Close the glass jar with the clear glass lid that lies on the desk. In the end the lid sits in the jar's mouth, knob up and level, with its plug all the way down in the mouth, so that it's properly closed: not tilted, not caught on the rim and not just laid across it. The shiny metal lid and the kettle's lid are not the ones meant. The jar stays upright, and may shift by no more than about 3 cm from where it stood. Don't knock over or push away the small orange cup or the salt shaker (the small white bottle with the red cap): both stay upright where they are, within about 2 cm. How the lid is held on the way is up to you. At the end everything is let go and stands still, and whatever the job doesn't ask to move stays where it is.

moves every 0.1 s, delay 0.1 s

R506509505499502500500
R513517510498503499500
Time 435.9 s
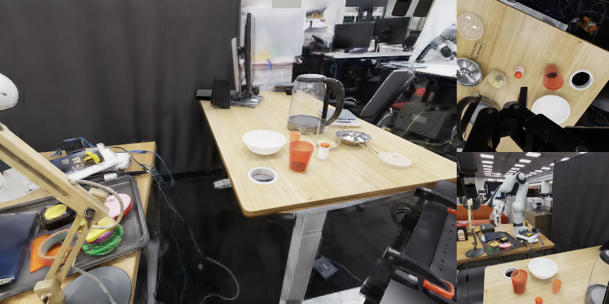C528 R585498367495599511418502442089e662433265

R524532519497506499494
R533542528497507499494
R540551534497508498491
R544555537497508498500
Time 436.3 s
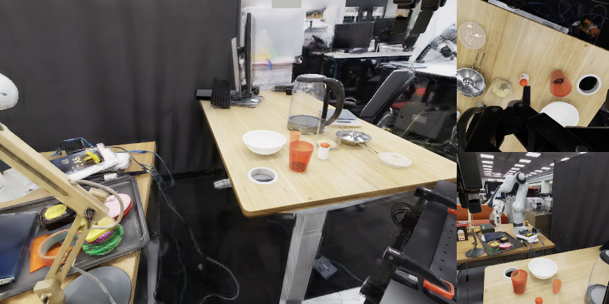C528 R590506371496600507415500447082e660431267

R545557538496509497492
R545558538496509497495
R545558538495509497492
R545558538495509497495
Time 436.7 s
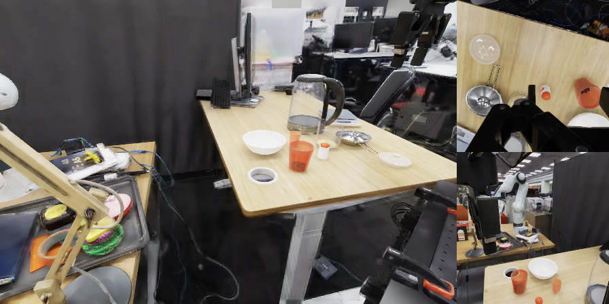C528 R603522381497600503410499456073e654427274

R546558538495509497492
R546559538495509496495
R546560538495508496493
R546560538495508496500
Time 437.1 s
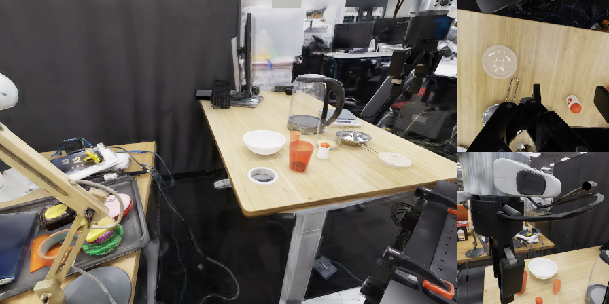C528 R615540390499600497406498467063e647422288

R545561538495507496494
R543562537495507497500
R540564534496506498500
R538567532497505498500
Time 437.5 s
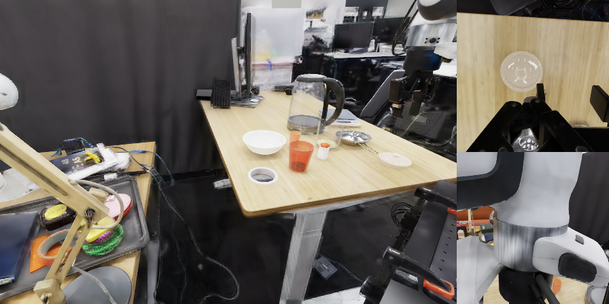C528 R627557398501600493403499475056e638421308

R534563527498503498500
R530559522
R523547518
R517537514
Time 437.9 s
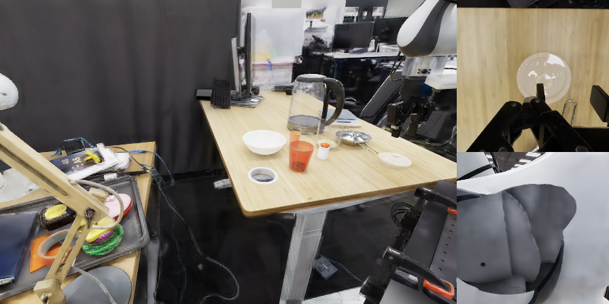C528 R636575403502599490402500479056e629425327

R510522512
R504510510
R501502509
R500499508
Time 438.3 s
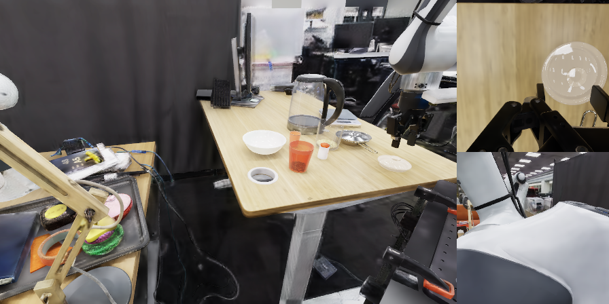C528 R639583404504599489402501478056e626429336

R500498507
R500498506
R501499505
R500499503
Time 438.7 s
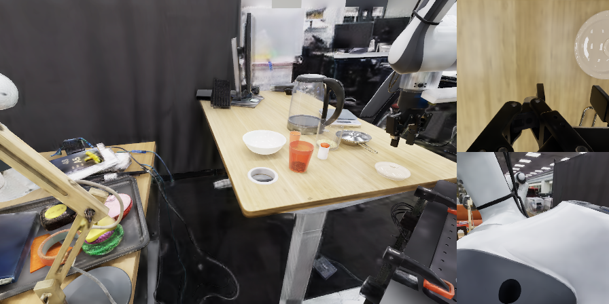C528 R639583405503599490402501478056e626429336

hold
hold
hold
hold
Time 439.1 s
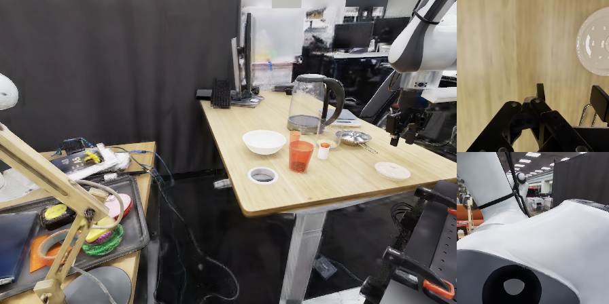C528 R639582406502599490402500478056e626429336

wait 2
R491500488
R481499477
R470500464
R462498454
R465500455
R471501460
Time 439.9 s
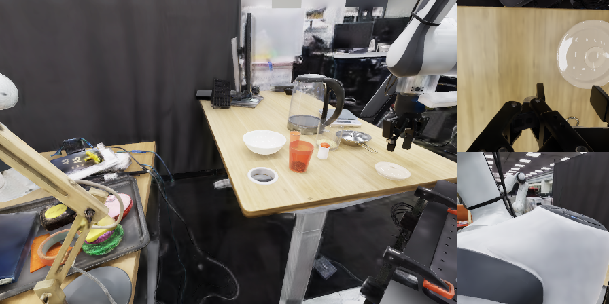C528 R632584399502599489403500477056e625428334

R483504471
R491507479
R495509486
R497511490
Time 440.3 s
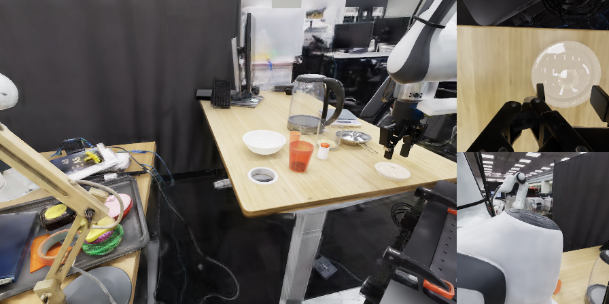C528 R627586392502599490403500476056e624427332

R498514492
R500516493
R501518494
R502518494
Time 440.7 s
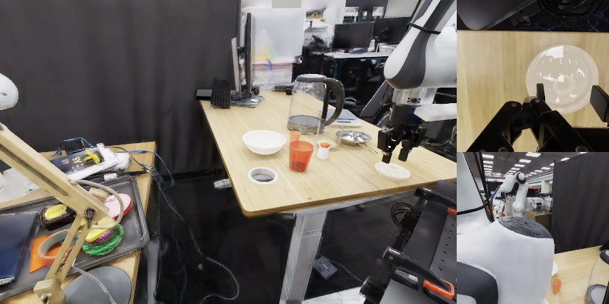C528 R626589391502600491402500478056e623428333

R503513495
R502508497
R502504499
hold
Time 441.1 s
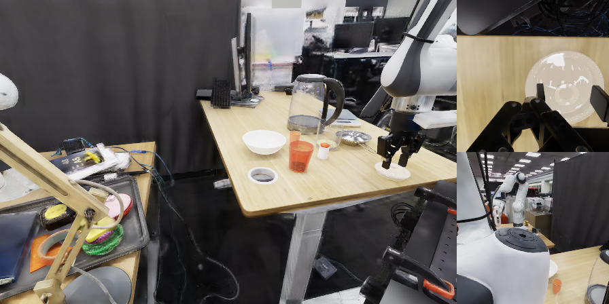C528 R626593389502599490402500478056e621430337

hold
hold
R500501500500500500460
R500501500500500500460
R500501500500500500460
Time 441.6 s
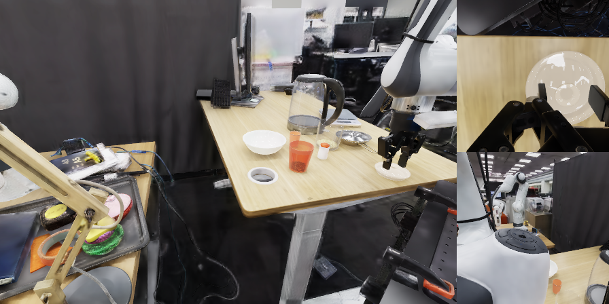C528 R626593389502600490402500478048e621430337

R500501500500500500460
R500500500500500500467
R500500499500500500473
R499493502500503500473
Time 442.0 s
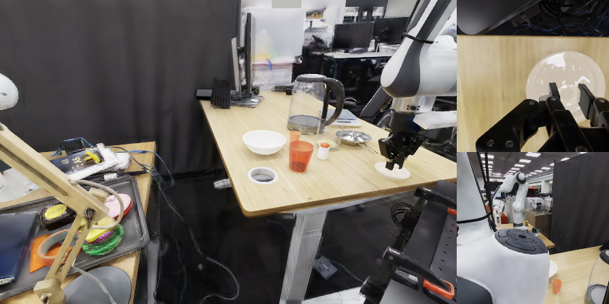C528 R626593389502600490402500478028e621430337

R497485505500507500473
R494471511500512500490
R491458515499516500490
R485443520499518500490
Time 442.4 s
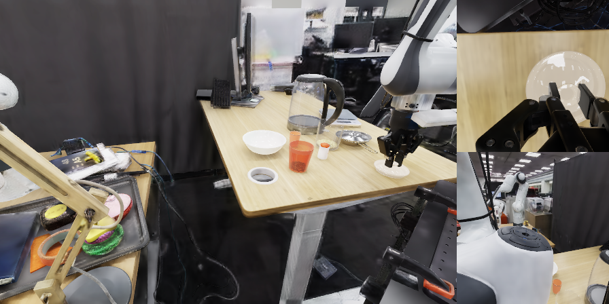C528 R626591392502600491401501484028e622430336

R481433524499520501490
R477432531499522501490
R476434535498522500490
R476445543498522499490
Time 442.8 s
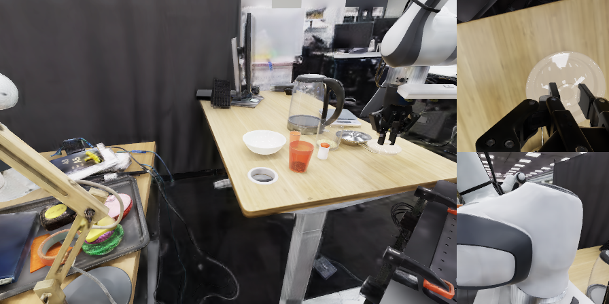C528 R621576402498600492400499503028e625426328

R476456549497522498490
R476471554497521497490
R475483557496520497490
R476495554496517497490
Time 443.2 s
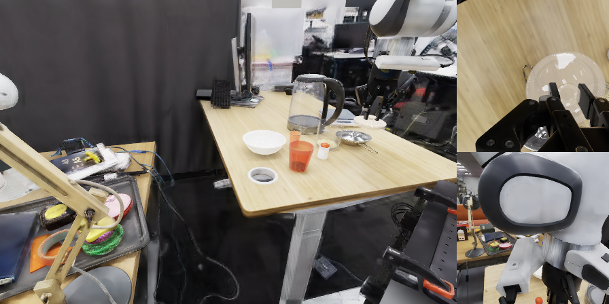C528 R614563415496600493402497520028e626425326

R478502549496515497490
R482504539496510497490
R485503529496507498490
R490500517496505498490
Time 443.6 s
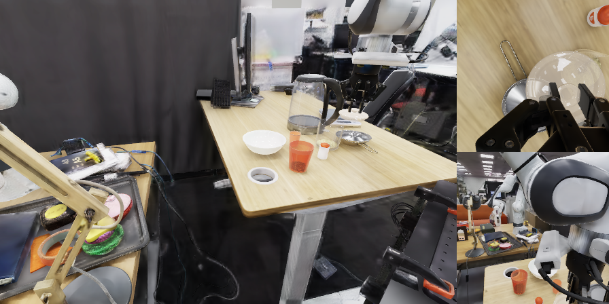C528 R608562430495600494406498533028e620430336

R494498508496504499490
R497496501497504499490
R498494498497503499490
R499494497497503499490
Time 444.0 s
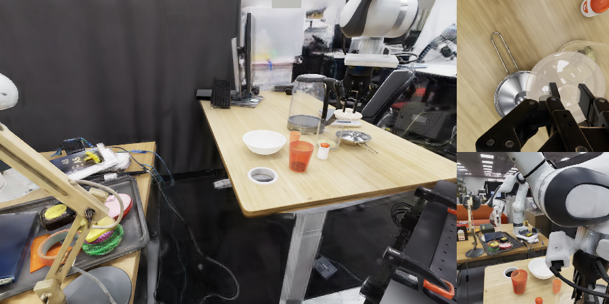C528 R606564435496600493406498534028e617433340

R499494496497503499490
R499494497498503499490
R500496498
R501497498
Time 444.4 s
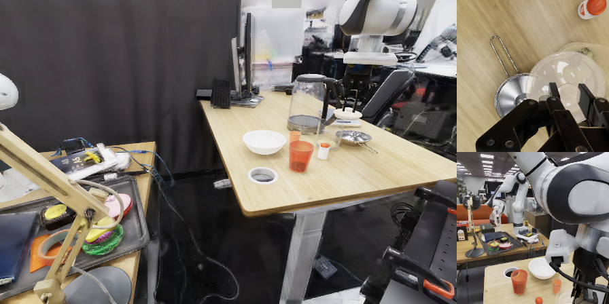C528 R605563435495599491407499537028e617433340

R502498498
R502499498
R502499499
R501499499
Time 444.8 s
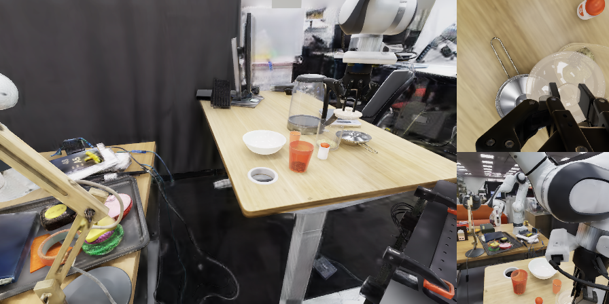C528 R605563434495599491407499538028e617433340

R501499499
R501499498
R501499499
hold
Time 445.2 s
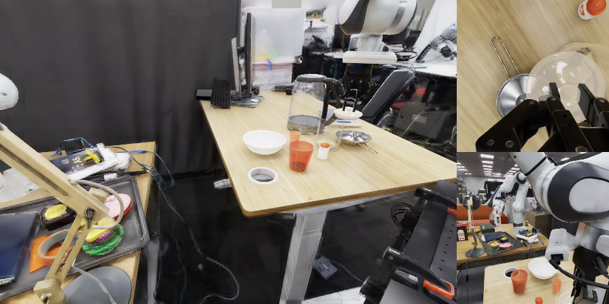C528 R605562434496599491407500537028e616433340

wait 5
R500500498
R500501498
R485504502
R470506506
R463513509
R461521513
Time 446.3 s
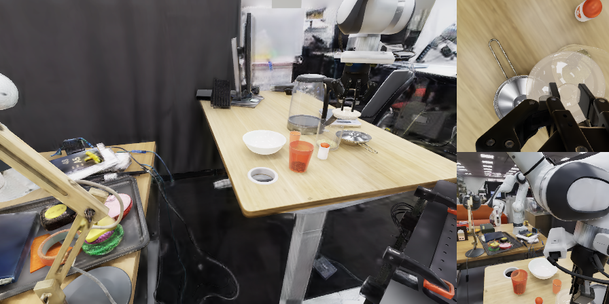C528 R604562434496599491407500537028e616433340

R473521514
R484518515
R491514515
R494509515
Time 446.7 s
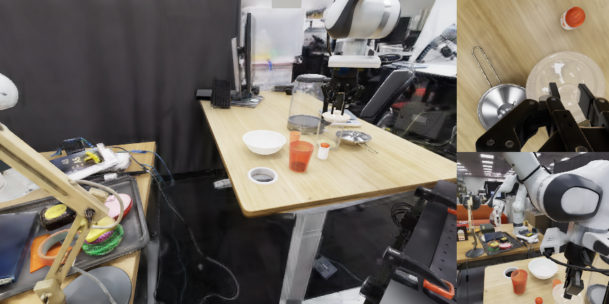C528 R595565434498599489407502536028e613435341

R494507514
R494507513
R495507511
R496507509
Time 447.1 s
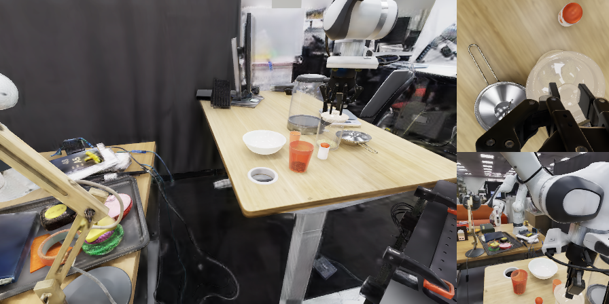C528 R595566435497599490407501537028e612436342

R498505506
R499502503
hold
R500498499
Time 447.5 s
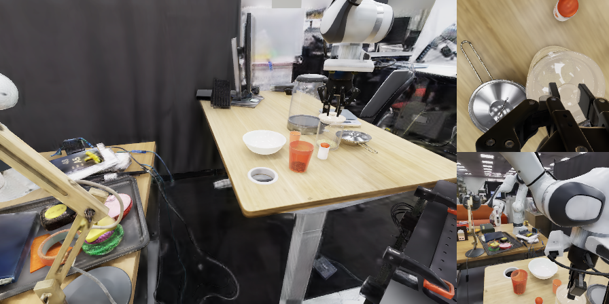C528 R594568438497600491408501538028e611438344

R500498498
R500498498
R500498498
R500498498
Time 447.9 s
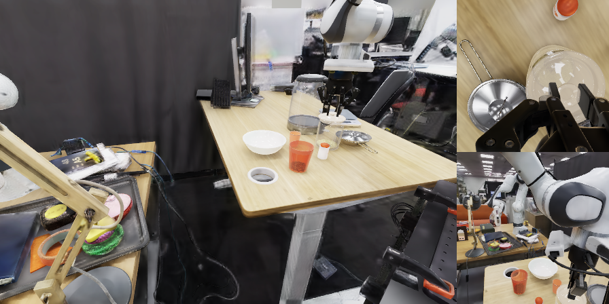C528 R594568438496600491407500538028e611438345

R500498498
R500498498
R500498498
R500503497
R501508496
R501512495
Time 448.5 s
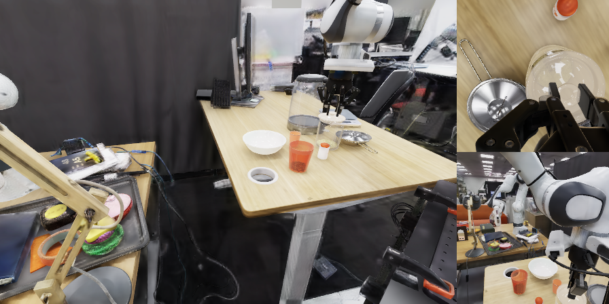C528 R594568438496600491407500537028e611438344

R502516495
R502515496
R502512498
R502509499
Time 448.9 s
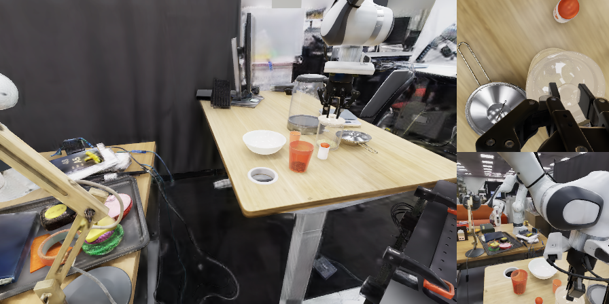C528 R593570437496599491407499537028e611438345

R502507500
R502507500
R502507500
R501506499
R501505499
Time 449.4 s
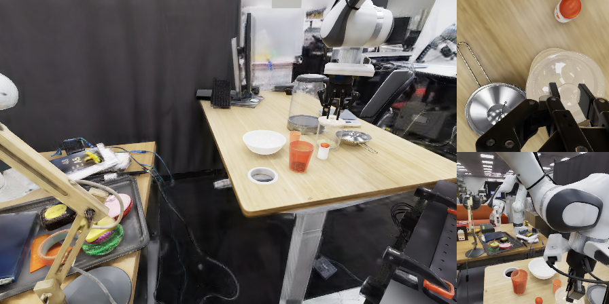C528 R594571437496599491407500537028e611438345

R500503500
R500502500
R500502500
R500502500
R500502500
R500502500
R500502500
R500502500
R500502500
R500502500
R500502500500500499526
R500502500500500499526
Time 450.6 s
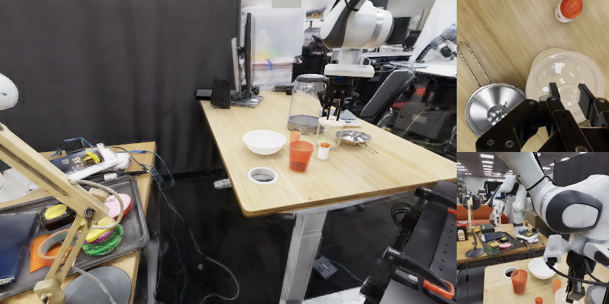C528 R594571437496599491407500537028e611439345

R500501500500500499526
R501500499499500500517
R501491500499500500509
R501481501
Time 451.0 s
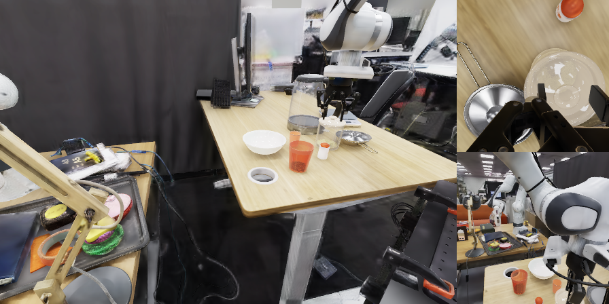C528 R594573437496600491407500537054e610439346

R502466502
R502451504
R503441503
R504437501
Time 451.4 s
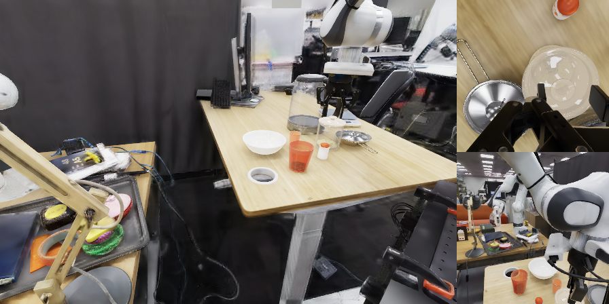C528 R593570438496600492407499537054e611438345

R505450498
R505465496
R506478494498501497500
R506485494498501496500
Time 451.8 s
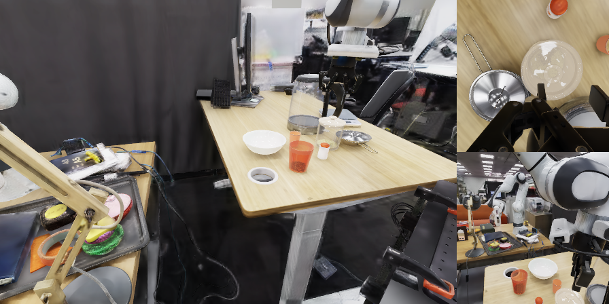C528 R593558440493599492407497536054e614435341

R506487494498501496500
R505486494498501497500
R504487496
R502488498
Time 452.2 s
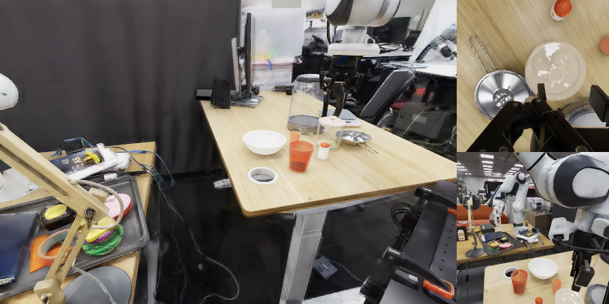C528 R594557439496599491407499536054e614434340

R501492499
R500497500
hold
R500503500
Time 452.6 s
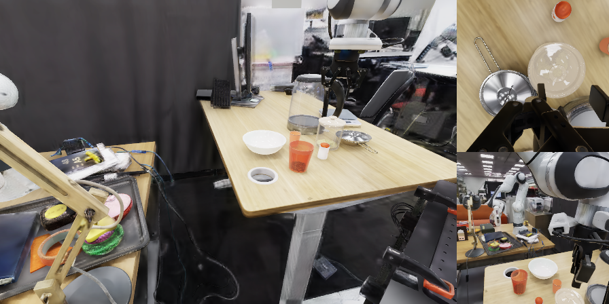C528 R595554438496599491407500537054e615433339

R500503500
R500503500
R500503501
R500503501
R500503501
R500503501
R500502501
hold
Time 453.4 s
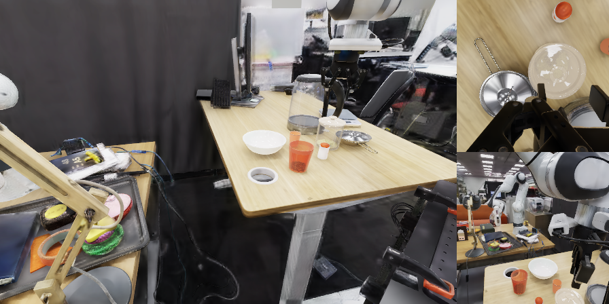C528 R595554438496599490407500537054e615433339

hold
hold
hold
hold
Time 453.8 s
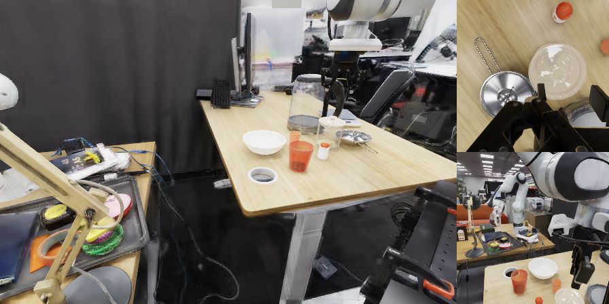C528 R595554438496599490407500537054e615433339

hold
hold
hold
hold
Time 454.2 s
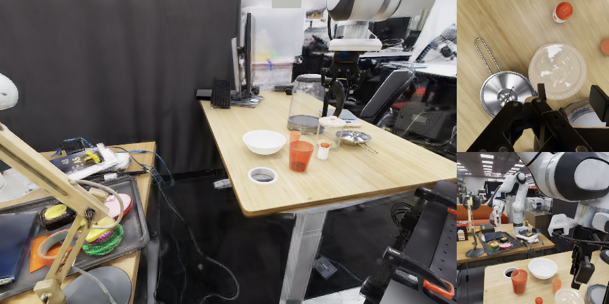C528 R595554438496599490407500537054e615433339

hold
hold
hold
hold
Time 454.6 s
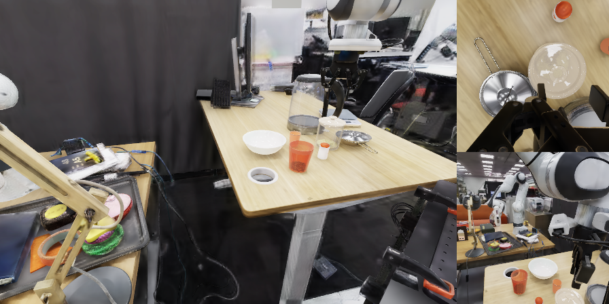C528 R595554438496599490407500537054e615433339

done
